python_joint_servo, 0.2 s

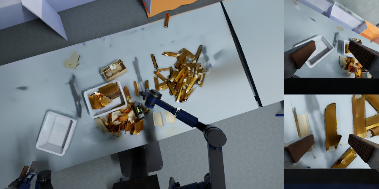R joints -4 67 -58 80 64 63, 610 -208 46, 34 -7 -94, -16 -99 1, 75. L joints -93 -61 -142 99 -129 144, 313 525 410, 78 0 -62, 28 -89 35, 74. Camera 515 -140 1133, 7 -2 -100, -20 -98 0
right.servo_j([-0.065, 1.171, -1.007, 1.401, 1.123, 1.107])
right.gripper.move(0.075)
left.servo_j([-1.632, -1.070, -2.480, 1.730, -2.259, 2.508])
left.gripper.move(0.074)

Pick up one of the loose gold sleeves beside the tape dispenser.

right.servo_j([-0.098, 1.166, -0.965, 1.432, 1.060, 0.975])
